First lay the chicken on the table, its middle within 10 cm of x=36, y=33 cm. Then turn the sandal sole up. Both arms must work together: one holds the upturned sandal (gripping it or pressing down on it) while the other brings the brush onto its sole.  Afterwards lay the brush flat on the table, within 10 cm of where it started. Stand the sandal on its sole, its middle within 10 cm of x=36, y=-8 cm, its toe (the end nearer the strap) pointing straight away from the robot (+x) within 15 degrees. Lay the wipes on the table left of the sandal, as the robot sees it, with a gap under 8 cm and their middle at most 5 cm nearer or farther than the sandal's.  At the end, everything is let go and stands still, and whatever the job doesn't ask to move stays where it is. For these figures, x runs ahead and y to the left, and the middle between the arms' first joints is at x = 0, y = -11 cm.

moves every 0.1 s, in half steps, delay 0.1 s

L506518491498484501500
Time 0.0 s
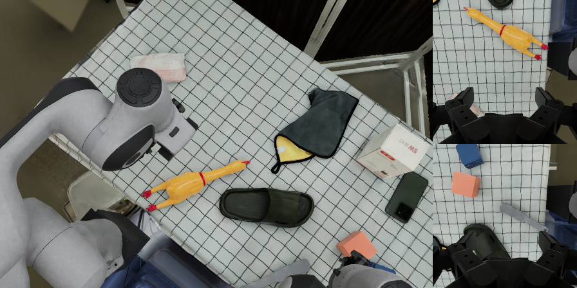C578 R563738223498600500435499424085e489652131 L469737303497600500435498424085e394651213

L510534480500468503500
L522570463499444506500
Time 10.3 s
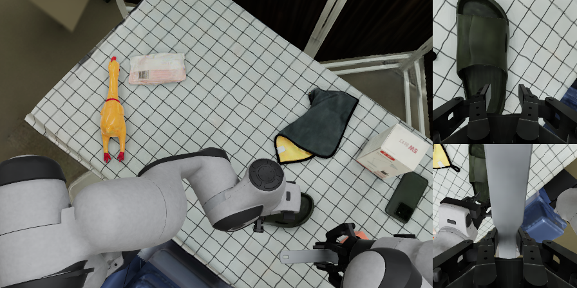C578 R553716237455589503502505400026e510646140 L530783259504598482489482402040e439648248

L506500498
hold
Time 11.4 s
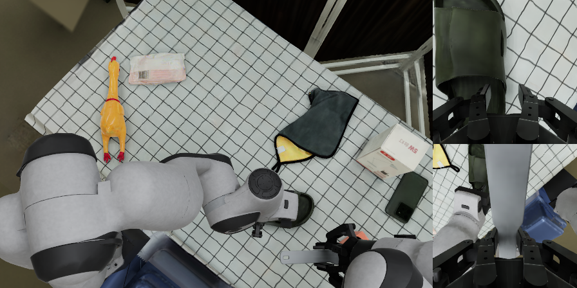C578 R553716236455589503501504400026e510646140 L530797256505598481486482403040e448653258

L504522499501500502460
L503516498501500502460
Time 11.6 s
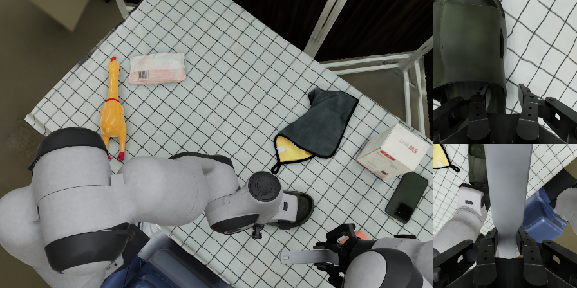C578 R553716236455589503501504400026e510646140 L531801255505598481486482403038e451655260

L504510499500500500464
L503504500500500500473
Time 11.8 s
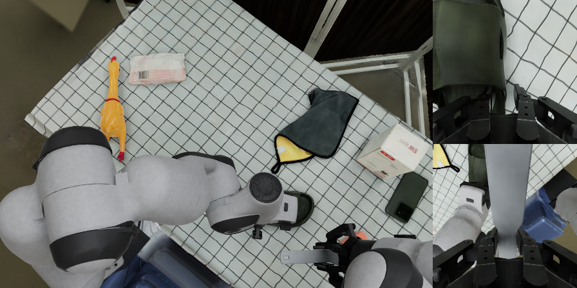C578 R553716236455589503501504400026e510646140 L531802255504598481486482403022e452655261

L501502502500500500482
L501502502500500500491
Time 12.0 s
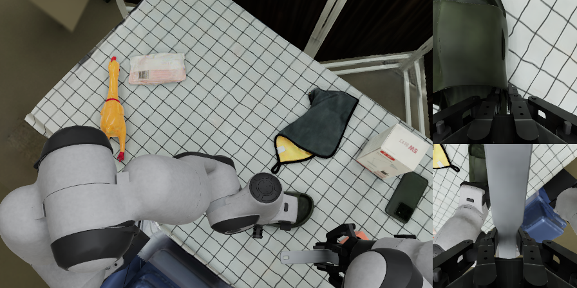C578 R553716236455589503501504400026e510646140 L531802255505598481486482403007e452655261

L500502500500500500493
L500502500500500500493
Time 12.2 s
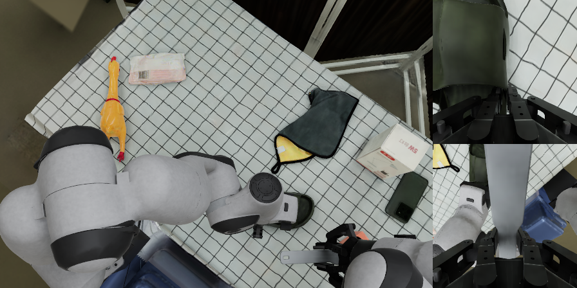C578 R553716236455589503501504400026e510646140 L531802255505598481486482403007e452655261

R497492502 L500474500500500500493
R495482506500502500490 L500448500
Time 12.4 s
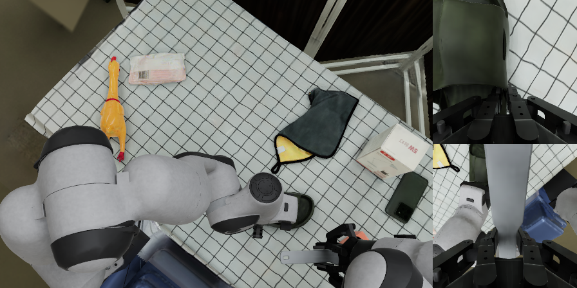C578 R553716236455589503501504400026e510646140 L531802255505598481486482403007e452655260

R494468512501504502490 L500404503497500502493
R491460514500506503490 L498384501494498505493
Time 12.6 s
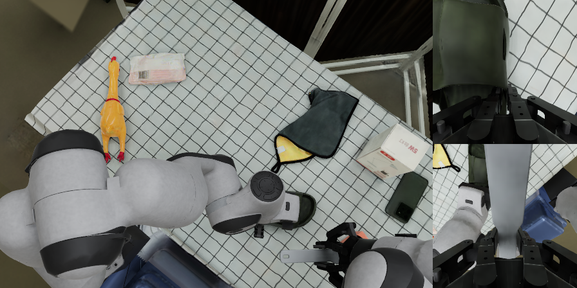C578 R553714237455589504500504400026e510646140 L531796256505598481486482403007e448652257

R489450519500508503490 L503398508471490512493
R485444524500508503490 L507420512452482519493
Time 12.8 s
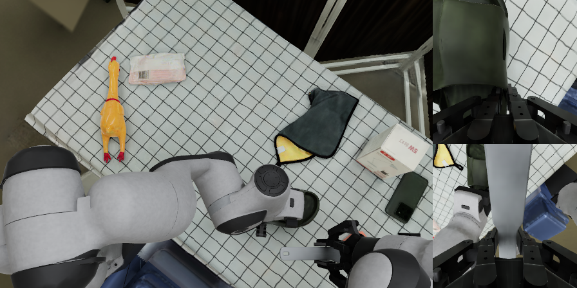C578 R552709238454589505498504400026e510646140 L531784256503597477489478403007e442649252

R485440527501508504490 L514434525439476516493
R487440525501508504490 L519432528440474511493
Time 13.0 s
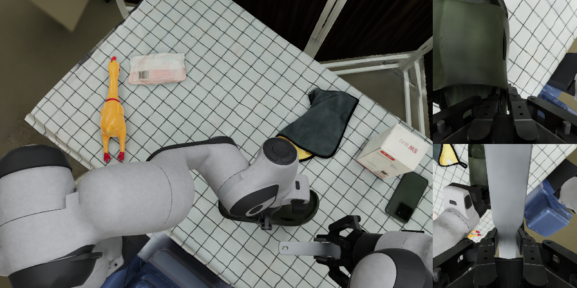C578 R550703241453588507495505400026e510646141 L532776258499591459499459409007e441649254

R488438527501508504490 L518422514441472502493
R485438527500508503490 L518422514443472501493
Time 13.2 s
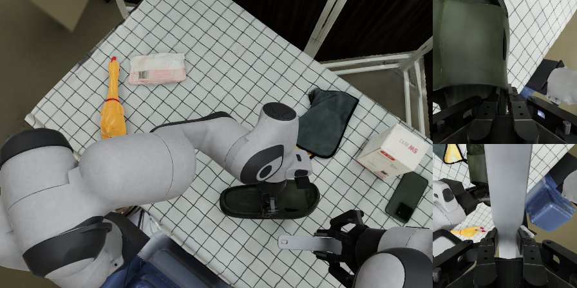C578 R549696243452588509491505401026e510646142 L534769260501580440510440420007e441651260

R486440528500508503490 L517424522440472498493
R486442528500508503490 L517426525439472496493
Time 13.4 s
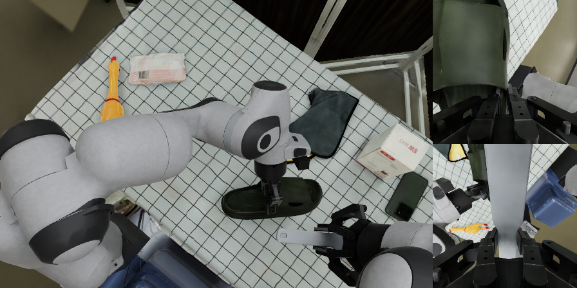C578 R548690246452587510488505401026e511646143 L535761262509566425518425436007e441652265

R485446529499508506490 L519426525439474496493
R483450533499508506490 L517426522439478496493
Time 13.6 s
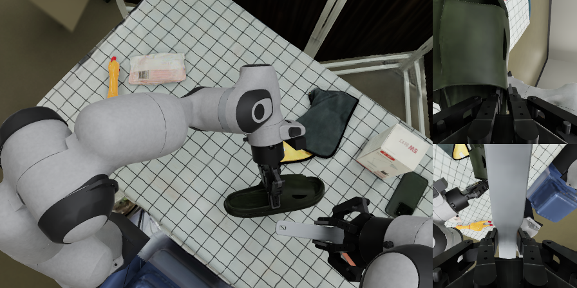C578 R546684248451587512485505401026e511645145 L537754266518547414523413457007e441654271

R481456537501510504490 L520424523438480497493
R479458539500510503490 L519428525438482497493
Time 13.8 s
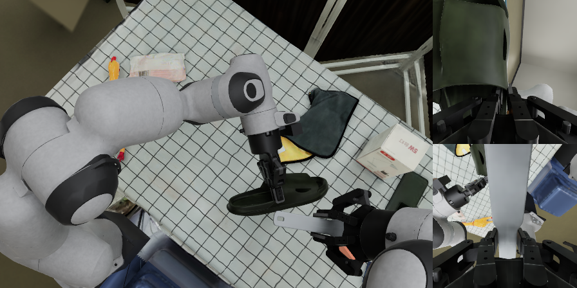C578 R544679252450586513481504402026e512645147 L539746268526527407525405480007e441657277

R478464540501508504490 L517428525436486499493
R477468543501508504490 L518428527436490499493
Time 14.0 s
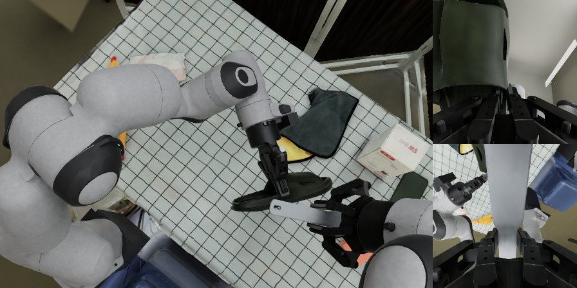C578 R542674256450585515478504403026e512645149 L540739271532504405525403504007e441661283

R478476547499508506490 L518430527434494500493
R475478549501508504490 L516432528434496500493
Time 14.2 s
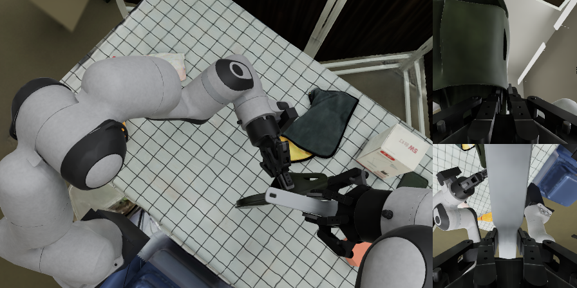C578 R540671260449584517475504403026e513644151 L542732274536482408525407528007e441666289

R473482553501508504490 L516434528434498500493
R473488553501510504490 L517436529434502500493
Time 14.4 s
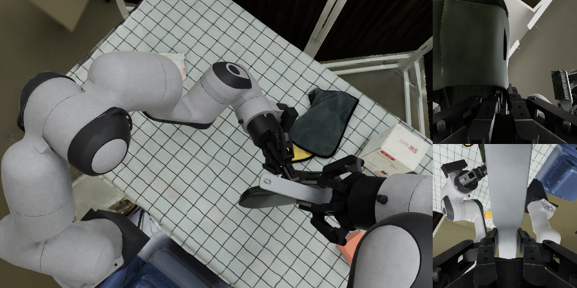C578 R537669265448584518472504404026e514644153 L543726277537460416525417550007e441671295

R470492556501510504490 L515438529434506500493
R469496559501510504490 L516440531434508500493
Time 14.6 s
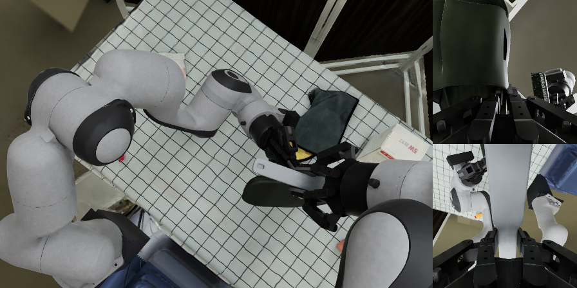C578 R534668270448583520468503405026e514644156 L545720280536441427526431568007e442675299

R468500560499508506490 L513444530436510499493
R469504562499508506490 L513444530436512499493
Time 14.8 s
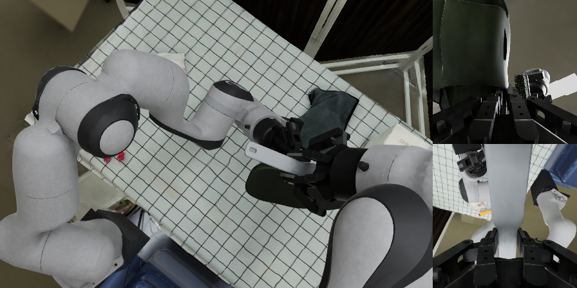C578 R531668276447582522465503406026e514644158 L546714283534426442528450582006e443680302

R469504564501510504490 L513450530436514499493
R467504563501510504490 L514452532436514496493
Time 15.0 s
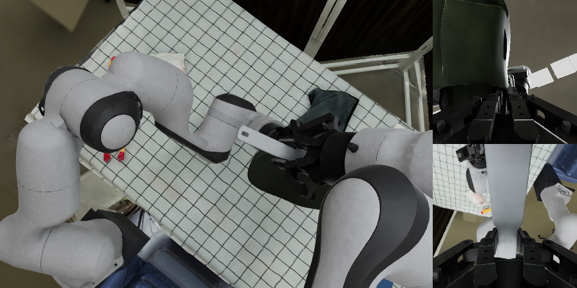C578 R527668282447581523462502407026e515644161 L548709286531414460533470590006e443684305

R467502558501508504490 L512458531438516495493
R473504556501508504490 L512464531440518493493
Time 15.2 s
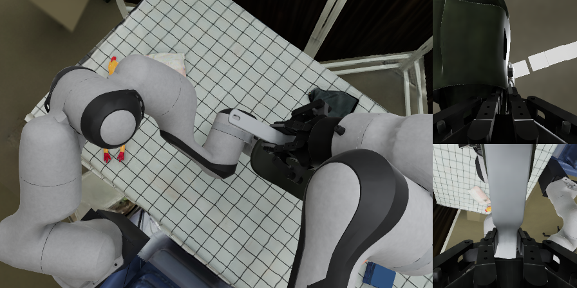C578 R524669288446580525459501409026e515644164 L549705289528406479538491592006e444688307

R478502550501508504490 L509474526452514494493
R480502540501506504490 L506480521465510494493
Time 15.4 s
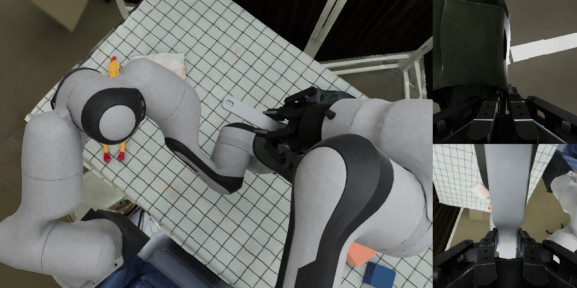C578 R521669294446580527456501410026e515644167 L551702292526403497543509590006e444692308

R486500528 L501490512483506498493
R491502522 L498494507
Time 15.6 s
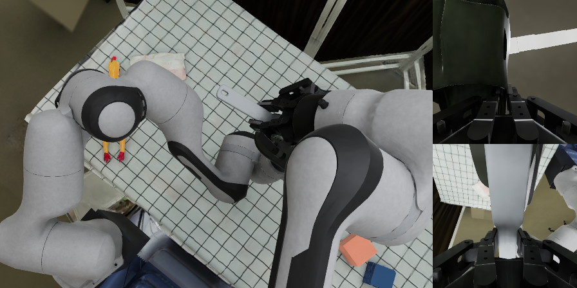C578 R519669297446579528455500411026e516644169 L551701293524403506546517587006e444694309

R494500512 L498496501
R498500507 L500494500
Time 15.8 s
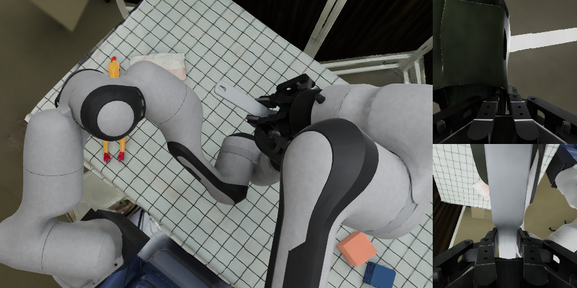C578 R518669299445579528455500411026e516644170 L551701294524403508547519587006e444694310

L500494497
L499496498
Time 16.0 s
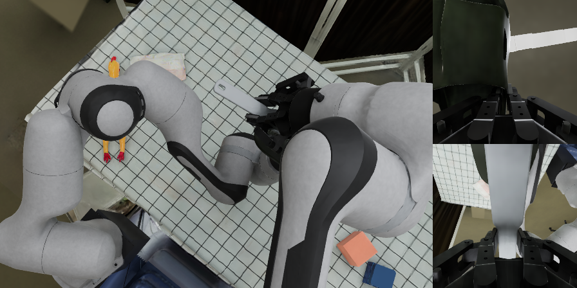C578 R518669299446579528455500411026e516644170 L551701294524403508547518587006e444694310

hold
hold
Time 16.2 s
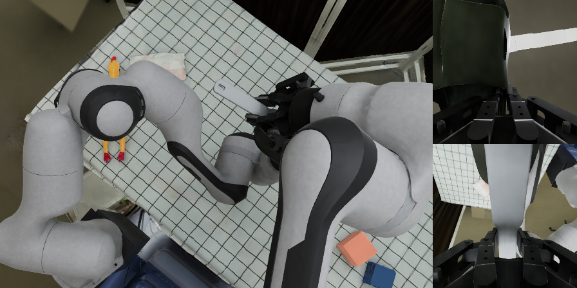C578 R518669299445579528454500411026e516644170 L551700294524403507547518587006e444694310

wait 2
R500520500
R497538500500498500490
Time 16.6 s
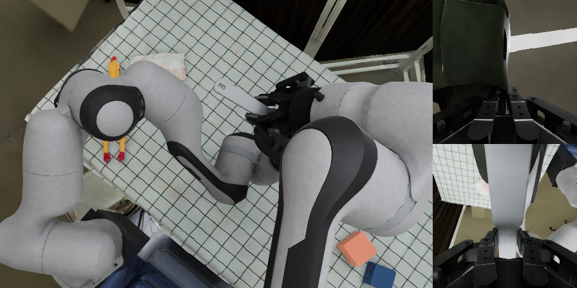C578 R518670299445579528454500411026e516644170 L551700294524403507547518586006e444694310

R497546500500496500490
R496538498
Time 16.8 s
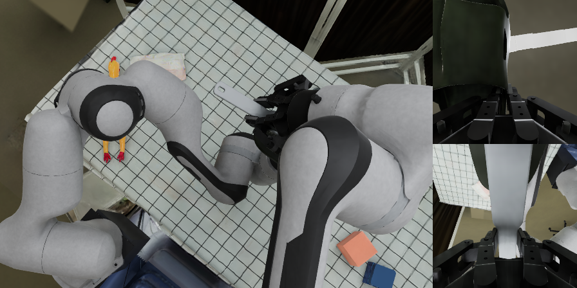C578 R518675299445579527455500410026e516644170 L551700294524403507547518586006e444694310

R496524498
R496520498
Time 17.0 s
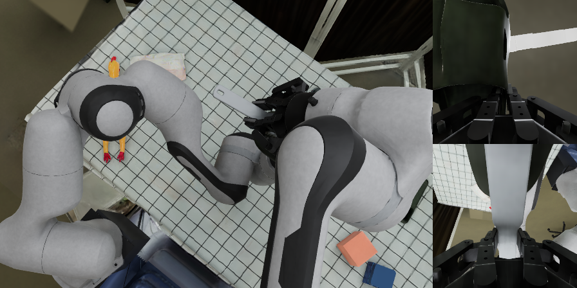C578 R518678299445579527456500410026e516644170 L551700294524403507547518586006e444694310

R506514495
R516512491
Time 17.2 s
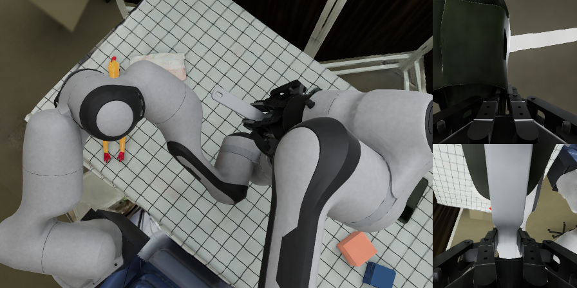C578 R517680299445579527456500410026e515644169 L551700294524403507547518586006e444694310

R535512480
R546508475
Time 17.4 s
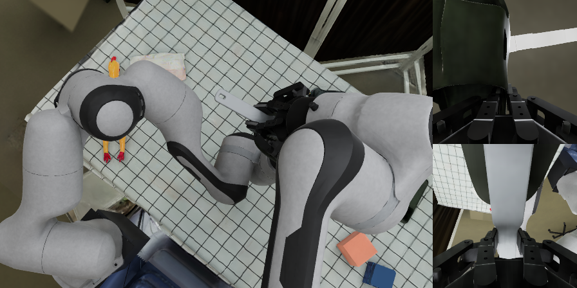C578 R520681299445579527456500410026e516644169 L551700294524403507547518586006e444694310

R551506471
R548506474
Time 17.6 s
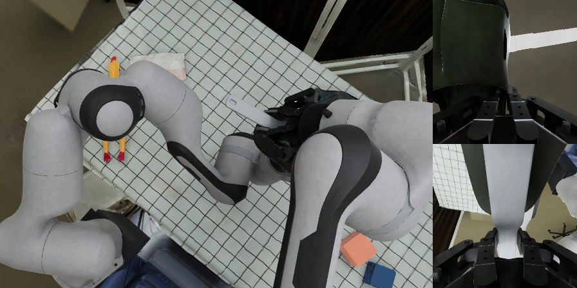C578 R525682296445579527456500410026e516644168 L551700294524403507547518586006e444694310

R533508480
R523506485
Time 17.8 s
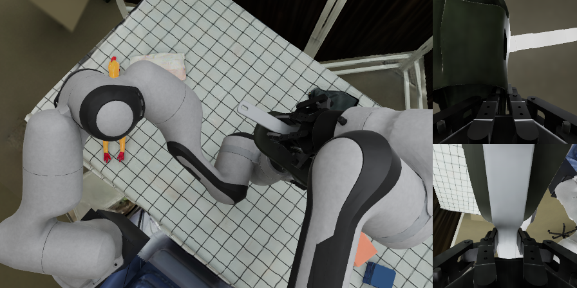C578 R530683294445579527456500410026e516644168 L551700294524403507547518586006e444694310

R501504494
R486502501
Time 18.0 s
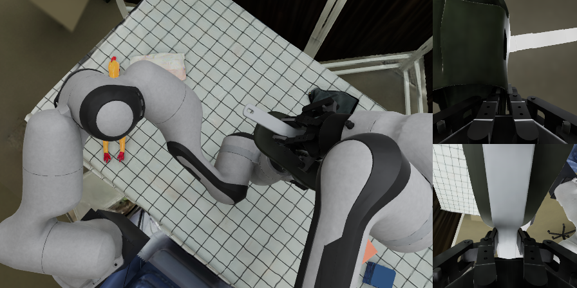C578 R531683293445579527456500410026e517644167 L551700294524403507547518586006e444694310

R464498512
R451496522
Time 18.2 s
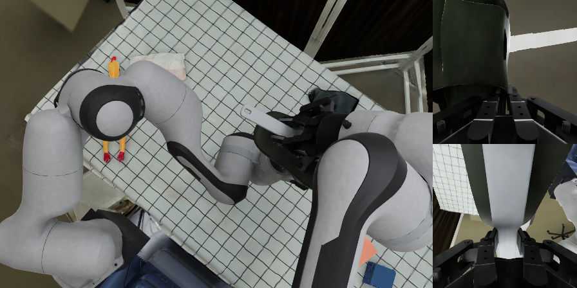C578 R529683294445579527456500410026e516644167 L551700294524403507547518586006e444694310

R447496526
R450496523
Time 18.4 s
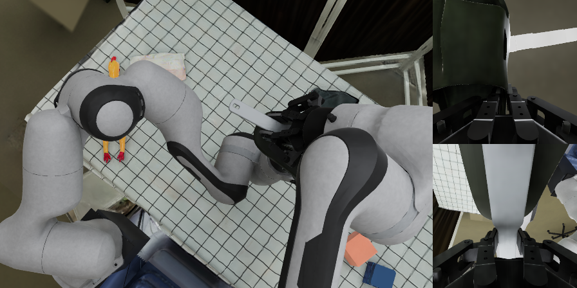C578 R524683296445579527456500410026e516644168 L551700294524403507547518586006e444694310

R466498518
R477500513
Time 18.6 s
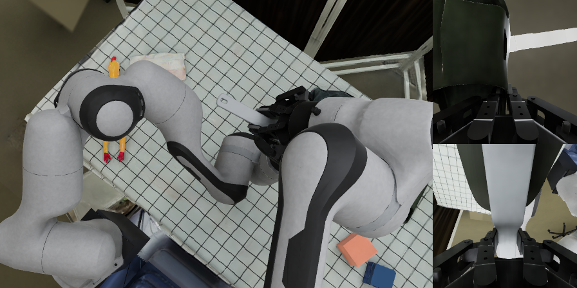C578 R519682298445579527456500410026e515644168 L551700294524403507547518586006e444694310

R501502502
R514504495
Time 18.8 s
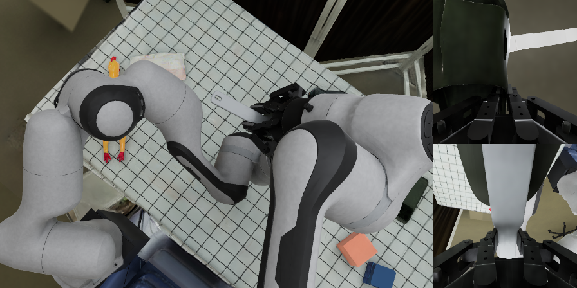C578 R517682299445579527456500410026e515644169 L551700294524403507547518586006e444694310

R535506483
R546508475
